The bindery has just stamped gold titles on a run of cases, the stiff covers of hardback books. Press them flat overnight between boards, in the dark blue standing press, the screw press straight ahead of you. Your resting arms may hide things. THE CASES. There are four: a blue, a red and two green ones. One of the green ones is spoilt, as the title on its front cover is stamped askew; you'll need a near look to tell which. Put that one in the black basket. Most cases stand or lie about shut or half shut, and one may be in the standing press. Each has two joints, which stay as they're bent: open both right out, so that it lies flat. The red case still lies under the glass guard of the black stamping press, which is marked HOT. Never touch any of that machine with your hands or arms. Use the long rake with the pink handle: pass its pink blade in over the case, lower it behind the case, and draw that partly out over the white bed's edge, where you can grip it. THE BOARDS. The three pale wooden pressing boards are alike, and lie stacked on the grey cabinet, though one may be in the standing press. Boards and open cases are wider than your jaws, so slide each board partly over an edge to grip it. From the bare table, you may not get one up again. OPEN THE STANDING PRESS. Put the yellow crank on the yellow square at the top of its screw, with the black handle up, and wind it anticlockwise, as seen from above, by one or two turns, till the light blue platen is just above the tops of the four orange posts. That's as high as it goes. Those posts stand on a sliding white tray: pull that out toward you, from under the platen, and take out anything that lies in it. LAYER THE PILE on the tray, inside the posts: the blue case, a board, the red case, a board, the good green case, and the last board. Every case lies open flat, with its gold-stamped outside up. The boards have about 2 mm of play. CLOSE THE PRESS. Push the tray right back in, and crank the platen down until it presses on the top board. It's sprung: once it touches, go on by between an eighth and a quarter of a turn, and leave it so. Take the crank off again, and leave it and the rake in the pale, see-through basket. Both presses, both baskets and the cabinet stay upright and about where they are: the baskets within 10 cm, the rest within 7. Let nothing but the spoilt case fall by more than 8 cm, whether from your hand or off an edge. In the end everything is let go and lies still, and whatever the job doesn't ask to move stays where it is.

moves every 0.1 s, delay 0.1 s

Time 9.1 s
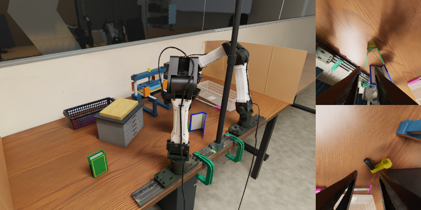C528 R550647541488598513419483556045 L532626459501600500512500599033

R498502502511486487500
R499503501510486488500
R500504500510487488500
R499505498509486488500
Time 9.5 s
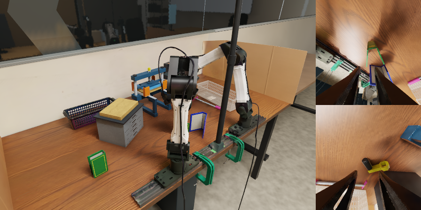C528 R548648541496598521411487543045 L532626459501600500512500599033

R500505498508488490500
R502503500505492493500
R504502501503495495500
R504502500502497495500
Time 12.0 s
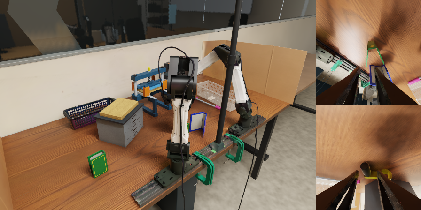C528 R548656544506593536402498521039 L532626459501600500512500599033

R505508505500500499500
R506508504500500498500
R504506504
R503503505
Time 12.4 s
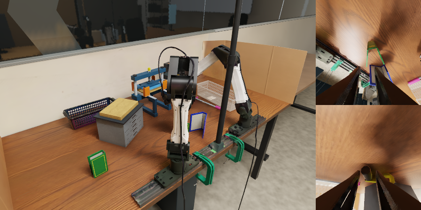C528 R548658543507593536402500520034 L532626459501600500512500599033

R502501505
R502500505
R502500505
R502500505
R502500505
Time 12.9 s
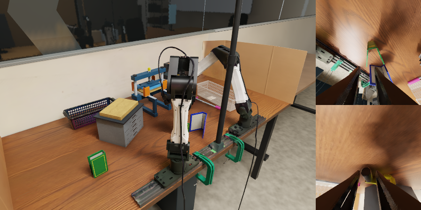C528 R548659543507593536402500519034 L532626459501600500512500599033

R502501504
R502500503
hold
hold
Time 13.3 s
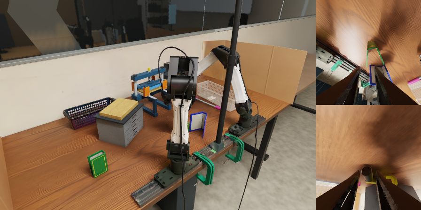C528 R549659544508593537402500520034 L532626459501600500512500599033

hold
hold
R502500498499501499466
R505501496498501498466
R504488493497504499483
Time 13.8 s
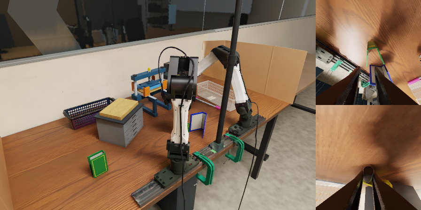C528 R549659545508593537402500520018 L532626459501600500512500599033

R502474490497507501483
R496459491499511507483
R485445495502514514490
R478437497505517522490
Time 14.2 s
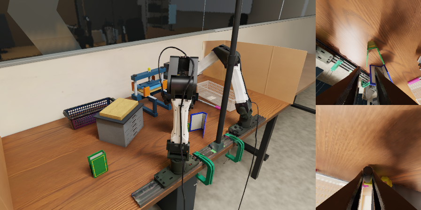C528 R555656540517594530404509526018 L532626459501600500512500599033

R477438496505520526490
R482447490502521526490
R485454487500521526490
R485457486498521527490
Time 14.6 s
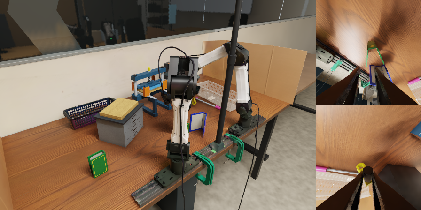C528 R552641540505594533411489543018 L532626459501600500512500599033

R487460485496521526490
R488464484494520525490
R488466484494520525490
R486465485493520525490
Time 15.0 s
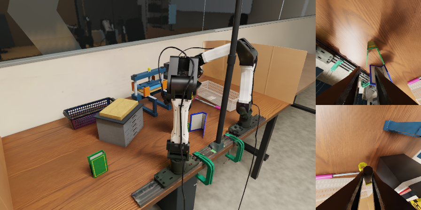C528 R549631537489594534425470559018 L532626459501600500512500599033

R484463487494520526490
R482461489493519527490
R480458490493519527490
R479457490492518527490
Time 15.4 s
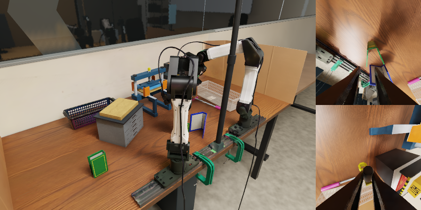C528 R546623535476591533445459573018 L532626459501600500512500599033

R476454492492518528490
R473449494493518529490
R471444495493518529490
R470442496493518530490
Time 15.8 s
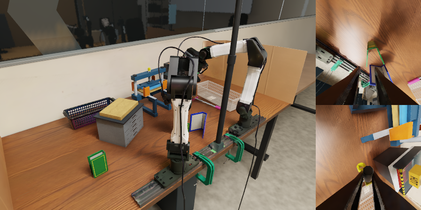C528 R542616534465588533469456584018 L532626459501600500512500599033

R469442496492517530490
R469442496492516529490
R469440496492516529490
R468440497492516529490
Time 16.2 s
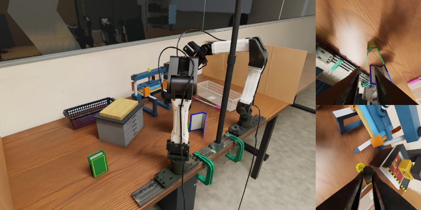C528 R535606536453580536495457590018 L532626459501600500512500599033

R467441497491516529490
R467443499490516529490
R466445501490516528490
R465449502489515527490
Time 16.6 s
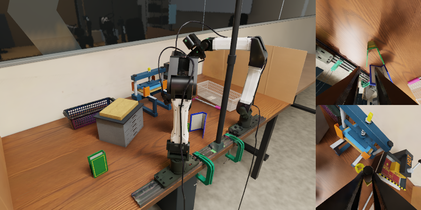C528 R527593539441569542521463591018 L532626459501600500512500599033

R463450502488514526490
R460448503487513527490
R458445505488513528490
R459454505490510527490
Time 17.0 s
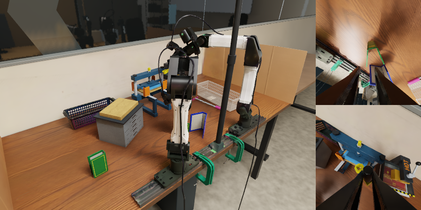C528 R515582542432558545541479589018 L532626459501600500512500599033

R464464503492508525490
R470474501493505521490
R480479497494503515490
R487487495496501511490
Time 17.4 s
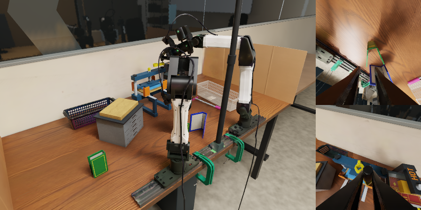C528 R505576546425546548552494585018 L532626459501600500512500599033

R490490494499500509490
R491496493500499507490
R494505491499499503490
R494503491499499504490
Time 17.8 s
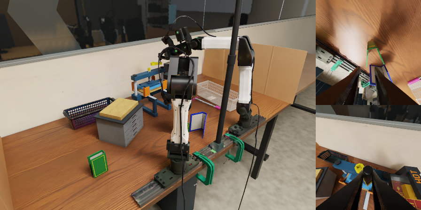C528 R503576547423540549553498585018 L532626459501600500512500599033

R494501491499499504490
R494501492499499504490
R494500492499498504490
R495497491499498504490
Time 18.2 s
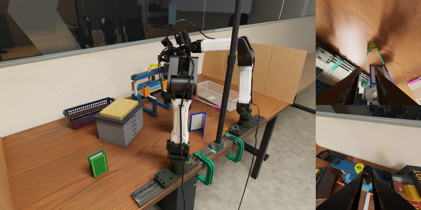C528 R502579548423539550554498584018 L532626459501600500512500599033

R496496491499498503490
R496493490499498503490
R496492490499498503490
R496492491499498503490
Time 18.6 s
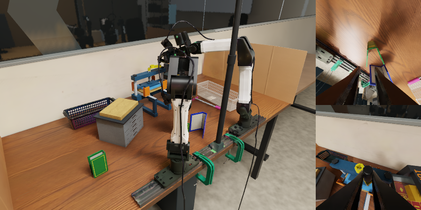C528 R502580548422539550554498584018 L532626459501600500512500599033

R496492490499498503490
R496493491499498503490
R498493494
R500494497
R501494498
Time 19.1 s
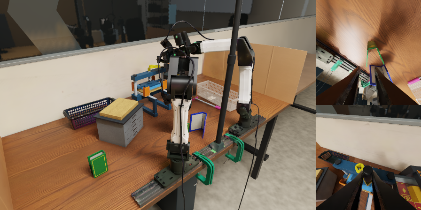C528 R501579546422538549553500585017 L532626459501600500512500599033

R501495499
R501495498
R501495499
R501495499
R501495499
R501497499
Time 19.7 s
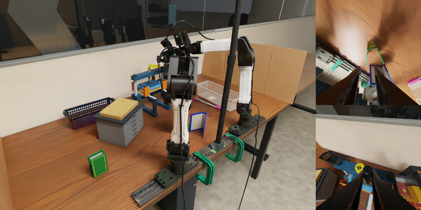C528 R501579546421538549553501585017 L532626459501600500512500599033

R501498500
hold
hold
hold
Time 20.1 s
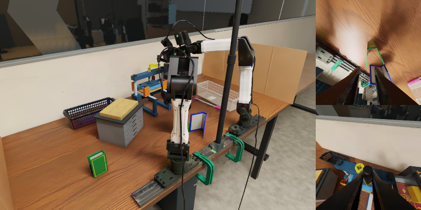C528 R501578546421537549553501585017 L532626459501600500512500599033

R498499499500507500490
R497498497500514500490
R496497497500520500490
R498495502500525500490
R499494508500528501490
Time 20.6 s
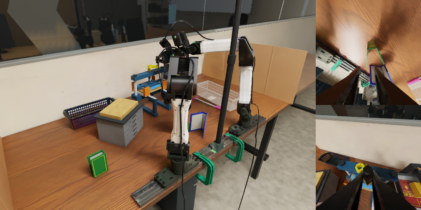C528 R499578541425538555559501581017 L532626459501600500512500599033

R497497511500529501490
R497505511500529500490
R497507510500530500490
R499507508500529500490
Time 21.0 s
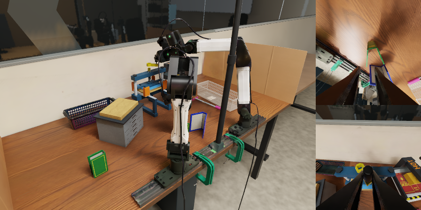C528 R497576540439538570576501565017 L532626459501600500512500599033

R499505508501528501490
R500503509502523502490
R501502509502516502490
R502502509502511501490
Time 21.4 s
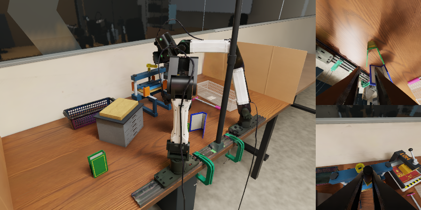C528 R496577539455539581588501548017 L532626459501600500512500599033

R501502508502507500490
R498504506502505499490
R497505505501504498490
R497505504501503498490
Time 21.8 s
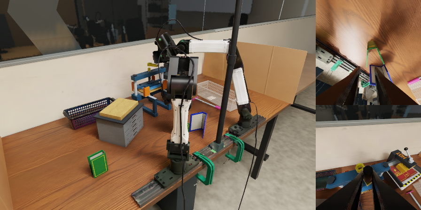C528 R497577541460537584590502543017 L532626459501600500512500599033

R499503502
hold
hold
hold
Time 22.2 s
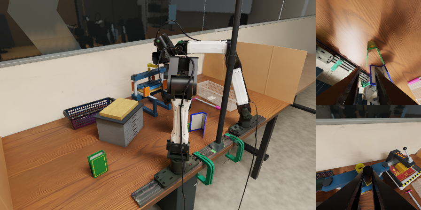C528 R497578541462537585591500541017 L532626459501600500512500599033

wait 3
R498503502499497500490
R498505504499495500490
R498506504499494499490
R500509503499495497490
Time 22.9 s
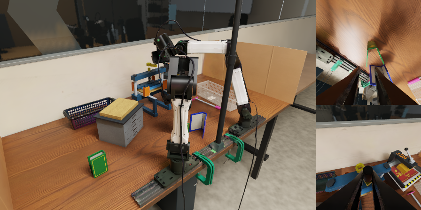C528 R495577541460536584590502543017 L532626459501600500512500599033

R504508504499497497490
R505506505499498498490
R506506505
R506505505
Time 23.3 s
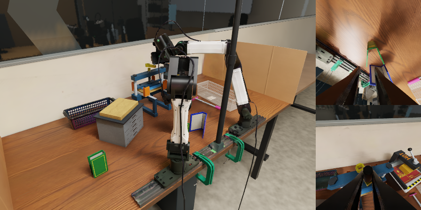C528 R494578541457537583589502545017 L532626459501600500512500599033

R506501504
R504496501
R504495500
R503494500
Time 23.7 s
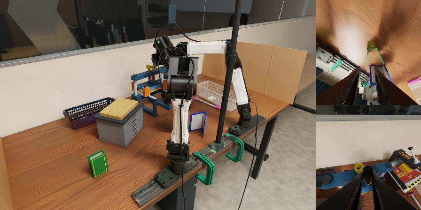C528 R495580542458539582589500546017 L532626459501600500512500599033

R502495500
R501498500
hold
hold
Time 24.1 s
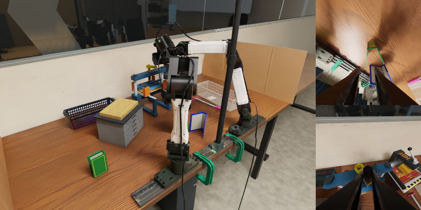C528 R496579542457538582589501546017 L532626459501600500512500599033

R501500500501504500490
R501501500501507500490
R501500500501506500490
R498499501501505501490
R495499500500503501490
R495500499
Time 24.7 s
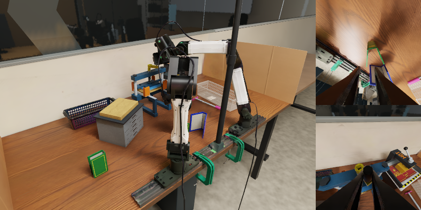C528 R498579543461538584591499542017 L532626459501600500512500599033

R494501499
R494505499
R494507498
R496506497
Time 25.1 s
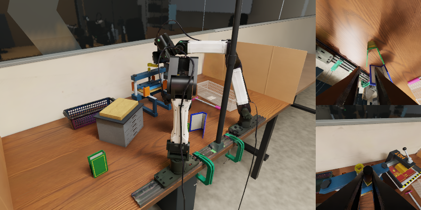C528 R497578543462537585591501540017 L532626459501600500512500599033

R498501498
R499498499
hold
hold
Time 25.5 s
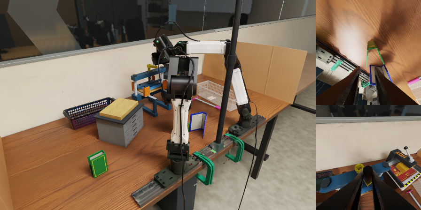C528 R496579543462538585591500541017 L532626459501600500512500599033

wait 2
R500503500
R500505500
R500507500
R500509500
R500512500
R501515500
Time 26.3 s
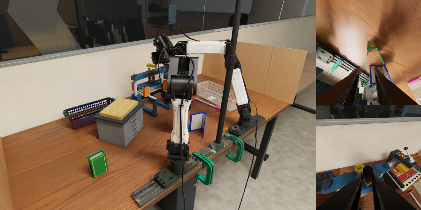C528 R496578543462537585591501541017 L532626459501600500512500599033

R502518500
R502519499
R502519499
R503518499
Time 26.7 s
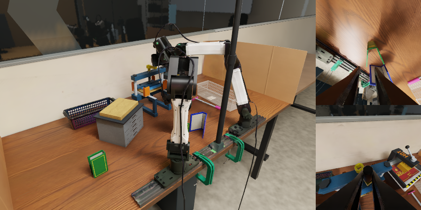C528 R496581543462537585591501540017 L532626459501600500512500599033

R503514499
R503514499
R503515498
R503516498
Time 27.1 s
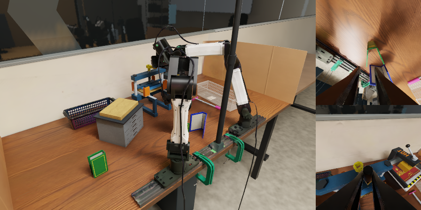C528 R496583543463536586592502539017 L532626459501600500512500599033

R503516497499499497490
R503516497498498497490
R503515496498498497490
R503515496498497496490
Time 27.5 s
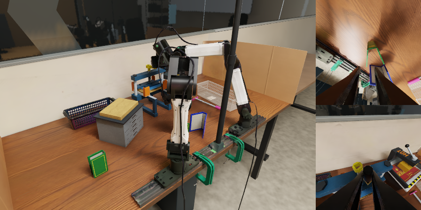C528 R496583544463534587592502538017 L532626459501600500512500599033

R503515496498497496490
R503515496498497496490
R502515496498497496490
R500514497498498496490
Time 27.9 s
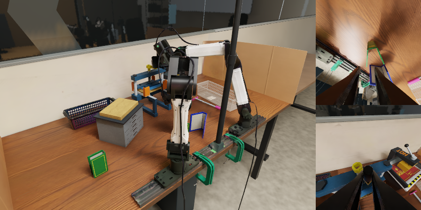C528 R497585543463535586592502538017 L532626459501600500512500599033

R499507498499498498490
R500498501
R501497501
R501498501
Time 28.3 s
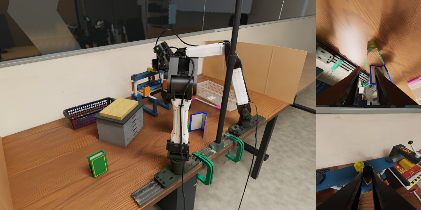C528 R496588542462538584591501541017 L532626459501600500512500599033

R501498501
R501498501
R501498501
R501498501
R501498501
R501498501
R501498501
R506498515500496500490
R511497529500491500490
R510497528500489500490
R507496530499485500490
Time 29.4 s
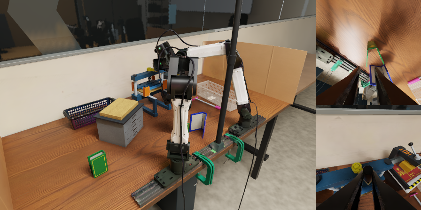C528 R497588546458536583590501544017 L532626459501600500512500599033

R505496528500483499490
R500496527500481498490
R497495524500480498490
R492495519501480498490
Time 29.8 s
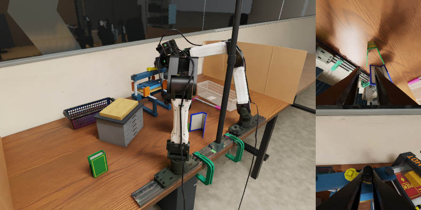C528 R497587553444537574580502560017 L532626459501600500512500599033

R488494517501480499490
R482494513502480499490
R475493510502479500490
R470493504501479500490
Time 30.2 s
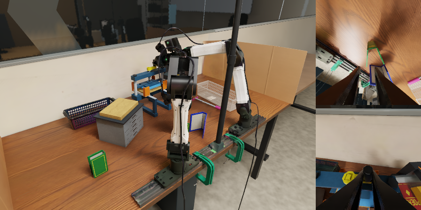C528 R493587556431538562567501574017 L532626459501600500512500599033

R467493497500477501490
R465493490500476501490
R463493483500474502490
R463493477500479502490
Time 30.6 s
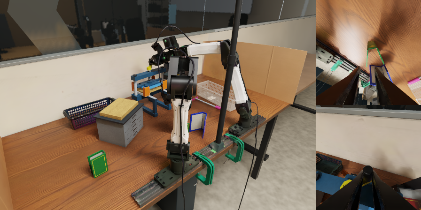C528 R487586559423538551555499583017 L532626459501600500512500599033

R463493469499484503490
R465493464498488503490
R466493459498490503490
R469493455497490503490
